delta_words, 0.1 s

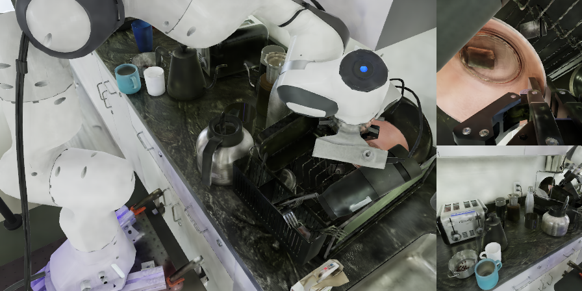R 311 574 594, 27 85 45, -93 11 36, 12. Camera 775, 0 71 70, 100 0 0

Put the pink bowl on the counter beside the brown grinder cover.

R left 16 up 39 tipaway 5 ccw 5 tipleft 3 close 12
